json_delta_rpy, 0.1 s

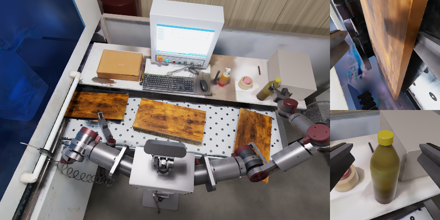R 603 -743 396, 87 -32 -37, -35 -94 -1, 71. L 391 586 70, 72 59 -37, -50 5 -87, 69. Camera -184 -4 1379, 46 3 -89, 10 -99 2

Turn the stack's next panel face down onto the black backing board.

{"right": {"grip": 0.87}, "left": {"position": {"x": -1.9, "y": -1.3, "z": 6.5}, "rotation": {"roll": 1.3, "pitch": -1.7, "yaw": 0.1}, "grip": 0.85}}
